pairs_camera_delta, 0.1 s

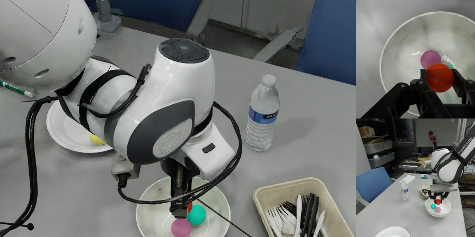R 6 156 876, -1 72 70, 9 -69 72, 38. Camera 835, 0 -71 -71

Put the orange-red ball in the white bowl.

position x=-21 y=+15 z=+33 rotation rx=+0.7 ry=-0.7 rz=-0.7 grip=-1
